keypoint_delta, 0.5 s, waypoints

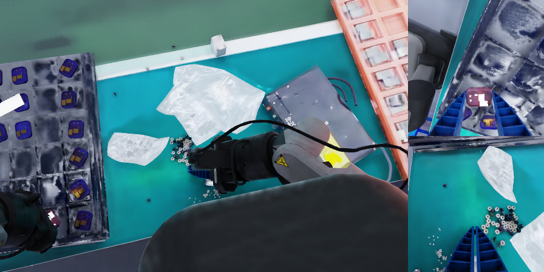R -23 860 126, -71 70 -2, -4 -1 100, 3. L -319 787 10, 0 100 0, -62 0 78, 39. Camera 880, 0 97 23, 100 0 0

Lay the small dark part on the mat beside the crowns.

R501504499499500504499500495 L500510500524499468475499529
